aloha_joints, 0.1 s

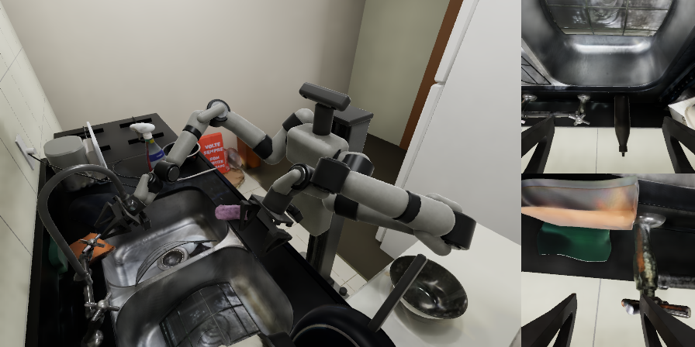R joints 47 158 62 -101 -46 6 -22, 715 -169 287, 92 7 -38, -12 99 -10, 52. L joints 30 100 94 -141 11 -44 -79, 407 174 378, 60 -1 -80, -1 100 -2, 89. Torso joints 560. Base. Camera 619 521 843, -46 -69 -56, -83 56 0
[0.531, 1.752, 1.646, -2.459, 0.191, -0.767, -1.376, 0.99, 0.815, 2.763, 1.080, -1.761, -0.795, 0.098, -0.392, 0.58, 0.560, 0.000, 0.000, 0.000]

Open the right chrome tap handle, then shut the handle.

[0.531, 1.752, 1.646, -2.459, 0.191, -0.767, -1.376, 0.99, 0.815, 2.761, 1.079, -1.759, -0.796, 0.097, -0.392, 0.58, 0.560, 0.000, 0.000, 0.000]
